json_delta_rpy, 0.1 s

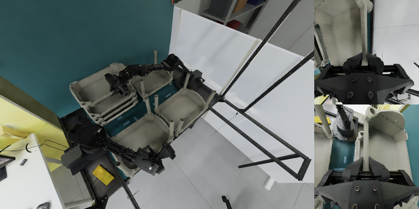R 104 194 281, 24 68 -69, 93 5 37, 11. L -323 203 103, 36 -23 -91, -93 0 -37, 15. Camera -451 275 867, 43 -36 -83, -63 -77 0

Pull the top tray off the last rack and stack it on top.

{"right": {"position": {"x": 1.4, "y": 1.2, "z": -2.3}, "rotation": {"roll": 0.0, "pitch": -0.5, "yaw": -0.2}, "grip": 0.00}, "left": {"position": {"x": 1.5, "y": -1.0, "z": -9.0}, "rotation": {"roll": 0.1, "pitch": -0.9, "yaw": -0.1}, "grip": 0.00}}
